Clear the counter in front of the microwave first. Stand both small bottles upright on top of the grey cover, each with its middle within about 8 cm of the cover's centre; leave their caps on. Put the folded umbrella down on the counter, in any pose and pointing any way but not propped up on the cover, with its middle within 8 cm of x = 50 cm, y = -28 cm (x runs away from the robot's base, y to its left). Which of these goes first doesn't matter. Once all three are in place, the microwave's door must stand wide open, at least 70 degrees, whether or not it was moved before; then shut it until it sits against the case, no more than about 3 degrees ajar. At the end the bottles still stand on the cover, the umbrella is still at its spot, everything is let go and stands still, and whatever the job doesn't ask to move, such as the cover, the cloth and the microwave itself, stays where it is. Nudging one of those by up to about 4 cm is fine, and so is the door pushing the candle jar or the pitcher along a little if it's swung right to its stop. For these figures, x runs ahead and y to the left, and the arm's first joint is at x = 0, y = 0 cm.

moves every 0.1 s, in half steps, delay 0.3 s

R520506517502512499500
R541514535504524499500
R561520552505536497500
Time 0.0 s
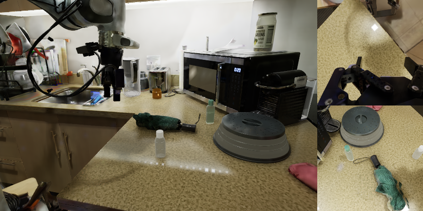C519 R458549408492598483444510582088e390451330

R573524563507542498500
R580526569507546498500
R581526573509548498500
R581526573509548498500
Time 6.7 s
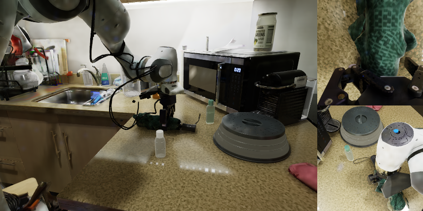C519 R508596450500600500534500594088e438474371

hold
hold
hold
hold
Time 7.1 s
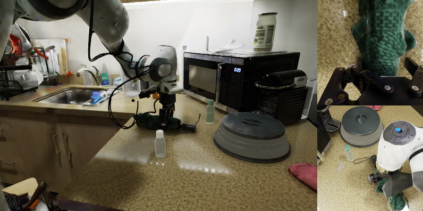C519 R507595450500600501533500594088e437473370

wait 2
R500500502500500502460
R500500502500500502460
R500500502500500502460
R500500502500500502460
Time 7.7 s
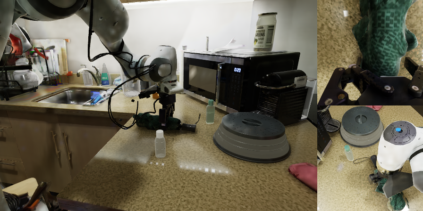C519 R507595450500600500534500594084e437473370

R500500502500500502460
R500500502500500502460
R500474502500500502460
R500448502500500502460
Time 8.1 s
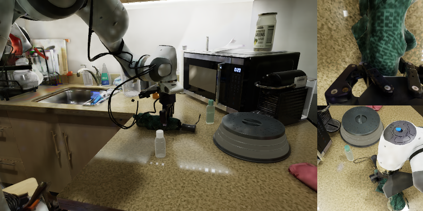C519 R507595450500600501533499594056e437473370

R505424489
R510402476
R516400452
R520406435
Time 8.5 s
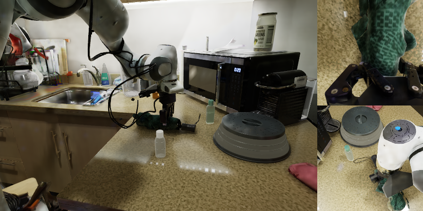C519 R507594450499600500534500594056e437472369

R522420421
R520432410
R517440407
R515442407
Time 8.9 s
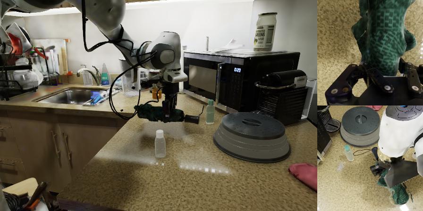C519 R511582445499600501533500594056e434468365

R512442408
R512440408
R512442408
R515446407
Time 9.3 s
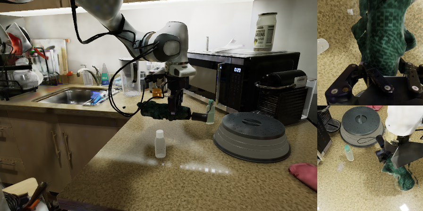C519 R516575432499600500534500594056e432464359

R515454405
R517462405
R518472403
R518478403
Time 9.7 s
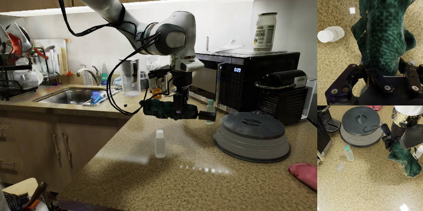C519 R520568418499600500533500594056e429460353

R518482403
R519484406
R519484406
R521484408
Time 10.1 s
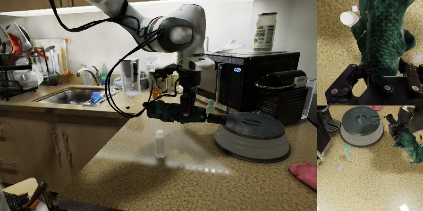C519 R525567404498600500534500594056e427459348

R522484409
R522484409
R524484409
R524486411
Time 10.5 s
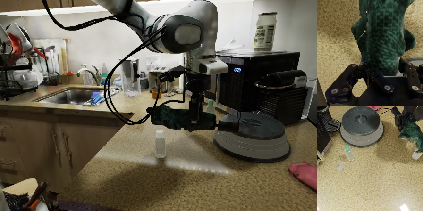C519 R529567391498600500534501594056e427458345

R523498413
R522510417
R522532427
R524550438
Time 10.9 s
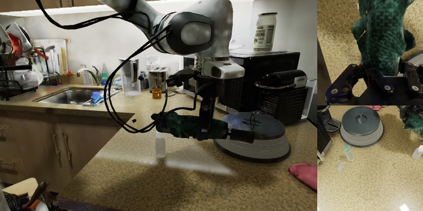C519 R533567376497600500534501594056e428458342

R524568452
R524582461
R523582473
R521576481
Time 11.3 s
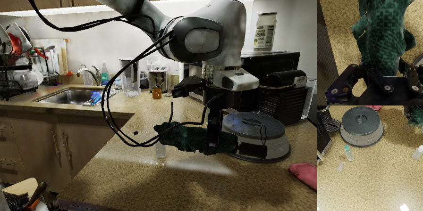C519 R535571365497600500534501594056e429458341

R520562486
R518536492499500494490
R516526496499500494490
R515520498499500494490
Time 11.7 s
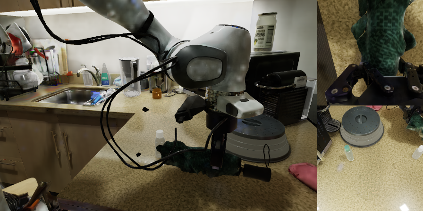C519 R536586361497600500534501594056e435461342

R513520499
R513520499
R513518499
R513518499
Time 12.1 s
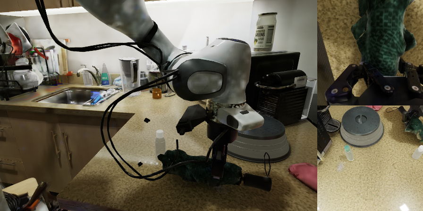C519 R537590360497600500534501594056e438463342

R513516499
R513516499
R513510499
R510504500
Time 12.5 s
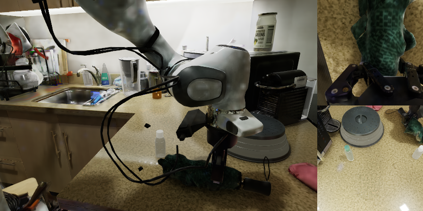C519 R537593360497600500534501594056e439464343

R510500500
R510498500
R510498500
R510498500
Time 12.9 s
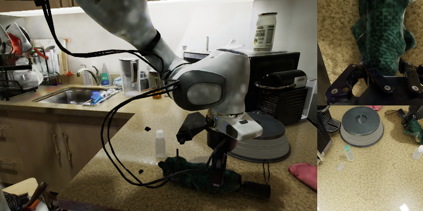C519 R537595360497600500534501594056e440464343

R508500500
R506500499
hold
hold
hold
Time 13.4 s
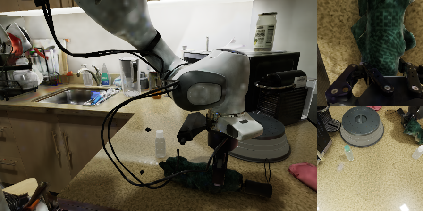C519 R538595360499600500534500594056e440464343

hold
hold
R500500500500498500529
R500500500500498500529
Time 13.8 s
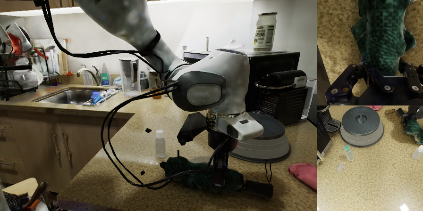C519 R539595360500600500534500594056e440464343

R500500500500500500529
R498498500500500500521
R498474500500500502511
R498450501
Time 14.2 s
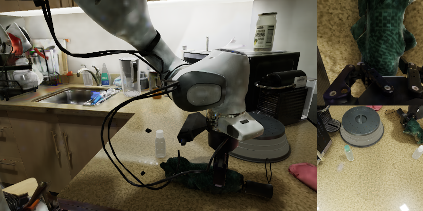C519 R539595360500600500533500594073e440464343

R498424501
R492404500
R483398504498496501500
R473398508498490500500
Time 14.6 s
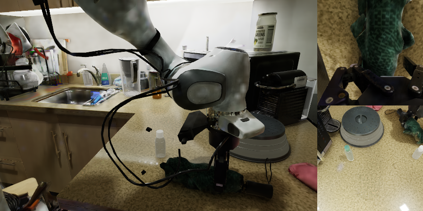C519 R540592360501600501533499594084e439463343

R454414520495482497500
R437430530495474495500
R418452542494466492500
R408466545494462490500
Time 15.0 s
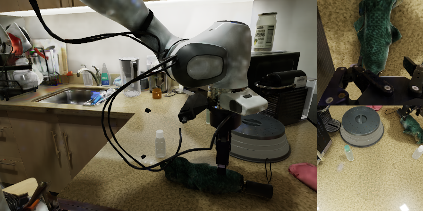C519 R540579361503600501531498595084e433460341

R406474547495460486500
R408476547496458484500
R410478546498458483500
R411476544498458483500
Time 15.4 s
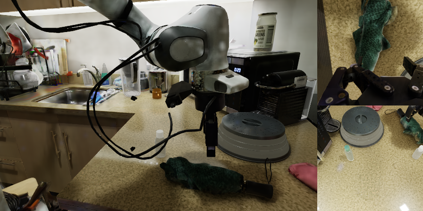C519 R530571369508600500512499599084e421455339

R413476544500458482500
R413476544500458482500
R413476544502458482500
R415476545504458483500
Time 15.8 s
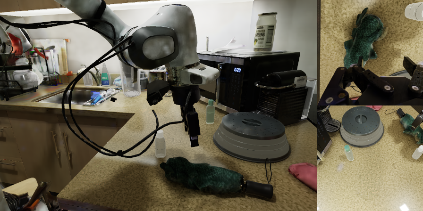C519 R521569377515599502493499600084e412452337

R420478542504460483500
R427480538506464485500
R437482532505470489500
R454486520504480493500
